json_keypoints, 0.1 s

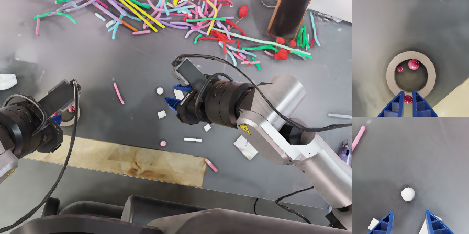R 322 50 50, 23 41 -88, 87 -50 -1, 31. L 217 298 57, 38 -28 -88, -59 -81 1, 8. Camera 100 233 855, 20 -23 -95, 16 -95 27
{"right": {"points": [295.4, -0.1, 155.8, 300.1, 62.3, 50.2, 344.8, 36.8, 49.7]}, "left": {"points": [171.7, 331.0, 162.7, 208.6, 286.2, 56.8, 225.1, 309.0, 56.6]}}

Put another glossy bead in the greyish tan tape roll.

{"right": {"points": [298.3, 3.8, 153.8, 302.7, 65.9, 47.9, 348.3, 40.4, 47.8]}, "left": {"points": [172.6, 334.6, 160.3, 212.0, 292.0, 54.6, 225.8, 311.3, 54.6]}}
